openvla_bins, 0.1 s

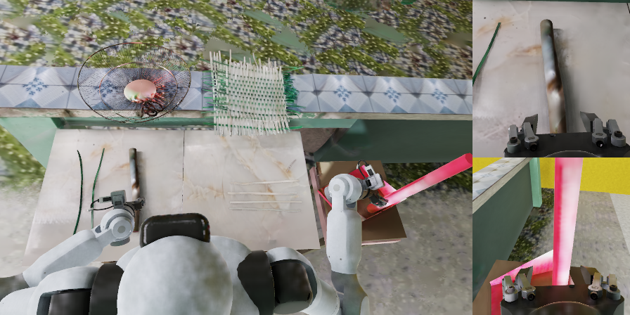R 561 130 1088, 76 12 64, 22 88 -42, 71. L -415 168 1153, -18 -13 98, 98 -11 16, 63. Camera 1217, 10 -45 -89

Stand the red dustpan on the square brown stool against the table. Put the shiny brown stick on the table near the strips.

135 129 132 128 128 128 199 126 128 134 128 128 128 175
